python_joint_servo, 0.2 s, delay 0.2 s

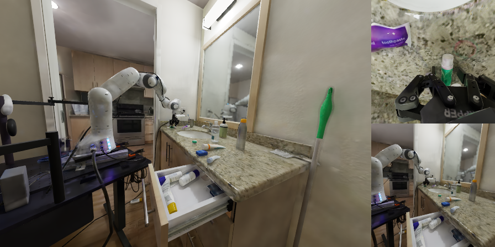R joints -14 45 19 -85 -4 130 -81, -39 725 15, -17 3 -98, -17 -98 0, 54. Camera 829 -219 232, -58 80 -13, 80 59 5
arm.servo_j([-0.251, 0.791, 0.324, -1.487, -0.062, 2.276, -1.409])
arm.gripper.move(0.054)

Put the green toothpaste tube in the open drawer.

arm.gripper.move(0.010)
